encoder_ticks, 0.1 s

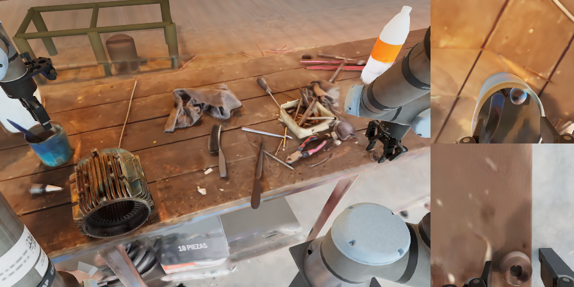R joints -123 -101 -132 -37 90 56, 273 -692 14, 0 0 -100, -100 0 0, 55. L joints -81 -109 -96 -65 90 68, 605 305 146, -1 0 -100, -87 -50 1, 61. Camera -127 -3 715, 64 -21 -74, -30 -95 0
643,900,546,1624,3073,2689,55,1122,810,955,1303,3073,2826,61

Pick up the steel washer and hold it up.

643,900,546,1624,3073,2689,14,1122,810,955,1303,3073,2826,60
